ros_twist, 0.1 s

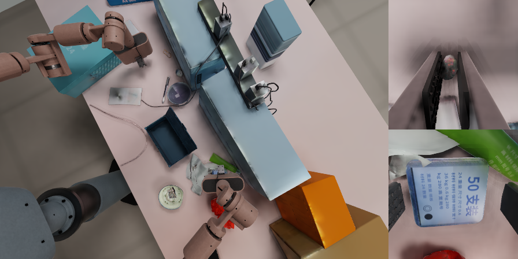R 592 -201 46, 10 -3 -99, 91 -41 10, 82. L 525 462 13, 1 0 -100, -100 6 -1, 11. Camera 554 -28 911, 4 8 -100, 88 -48 -1

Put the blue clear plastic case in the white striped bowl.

right_twist: {linear: {x: -0.002, y: -0.017, z: -0.065}, angular: {x: 0.00, y: 0.00, z: 0.00}}
right_gripper: {position: 0.082}
left_twist: {linear: {x: 0.000, y: 0.000, z: 0.000}, angular: {x: 0.00, y: 0.00, z: 0.00}}
left_gripper: {position: 0.000}
